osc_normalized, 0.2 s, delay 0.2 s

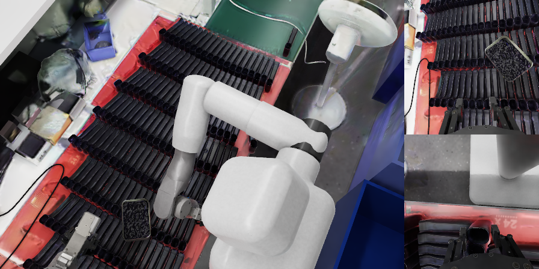R 170 -74 52, -31 -28 -91, -11 96 -26, 39. L 431 175 257, 23 -57 -79, -97 -4 -26, 42. Camera 53 208 1379, 19 -36 -91, -89 -46 0

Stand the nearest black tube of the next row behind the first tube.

[-0.004, 0.002, 0.006, 0.000, 0.000, 0.000, 1.00, 0.000, 0.000, 0.000, 0.000, 0.000, 0.000, -0.16]
